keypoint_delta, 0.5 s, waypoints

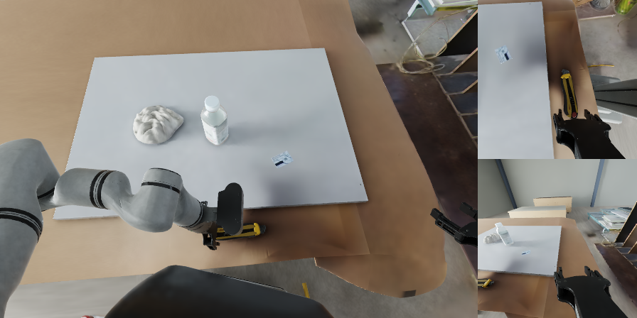R 457 519 111, -16 56 81, 98 2 18, 63. L -59 670 97, 18 98 -1, -6 0 -100, 63. Camera 721, 0 91 42, 100 0 0

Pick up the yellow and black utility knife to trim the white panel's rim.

L505532499501500504499501495
